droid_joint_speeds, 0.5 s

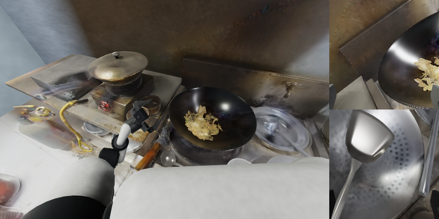R joints 47 -9 99 -135 -6 -17 -96, 101 -488 211, 56 -13 -82, 43 -80 42, 89. L joints 41 28 13 -143 -1 -17 -45, 429 95 290, 64 -77 2, -65 -56 -52, 89. Torso joints 689. Base. Camera 65 55 678, 68 0 -73, -3 -100 -3

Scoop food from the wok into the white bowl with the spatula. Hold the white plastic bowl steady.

[0.01, 0.00, -0.01, -0.01, -0.09, 0.46, -0.08, 0.01, -0.20, -0.03, -0.51, -0.09, -0.06, 0.57, 0.00, 0.01, 0.000, 0.000, 0.000, 0.000]
